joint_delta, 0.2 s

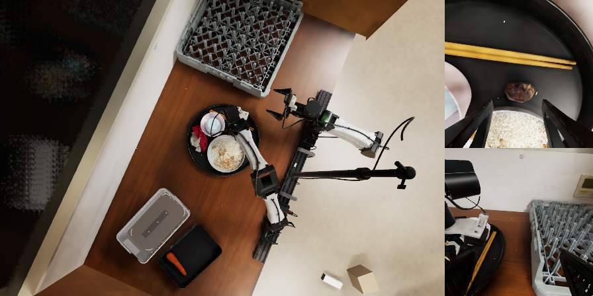R joints -3 2 1 -5 -5 -3, 244 -247 186, 99 4 -12, 4 -100 5, 94. L joints -43 134 112 -63 2 40, 340 -79 59, 1 -9 -100, -99 -12 0, 57. Camera 317 151 1511, 4 -9 -100, -92 -39 0

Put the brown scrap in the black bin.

L498516453551501495501
